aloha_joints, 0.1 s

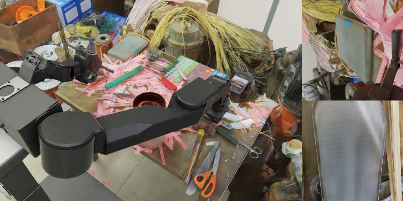R joints -73 18 84 -17 11 68 0, 608 -342 9, 12 -9 -99, 99 1 12, 29. L joints 14 -41 -26 123 -26 -36 -51, 436 227 147, 93 -1 -38, -38 1 -93, 99. Camera -156 -570 930, 54 42 -73, 61 -79 0
[0.246, -0.715, -0.458, 2.147, -0.450, -0.625, -0.887, 0.99, -1.279, 0.322, 1.461, -0.297, 0.191, 1.186, -0.001, 0.29]

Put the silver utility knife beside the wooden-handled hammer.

[0.246, -0.715, -0.458, 2.147, -0.450, -0.625, -0.887, 0.99, -1.289, 0.334, 1.454, -0.315, 0.185, 1.199, 0.008, 0.00]
